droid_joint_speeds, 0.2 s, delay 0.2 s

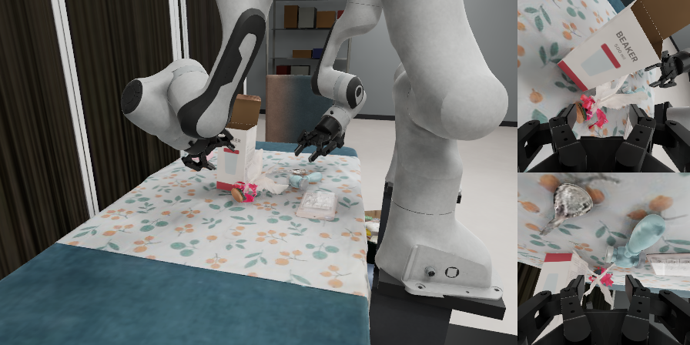R joints -22 4 2 -166 92 123 -44, 331 -192 89, 39 75 -53, -92 37 -16, 50. L joints 19 20 -16 -125 -52 114 39, 492 110 151, -17 -80 -58, -63 -36 68, 65. Camera 70 931 437, 33 -88 -34, -93 -36 0

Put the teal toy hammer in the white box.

[-0.03, -0.03, -0.04, -0.05, -0.13, 0.02, 0.17, 0.42, -0.03, -0.05, 0.01, -0.02, 0.12, 0.06, 0.05, 0.24]
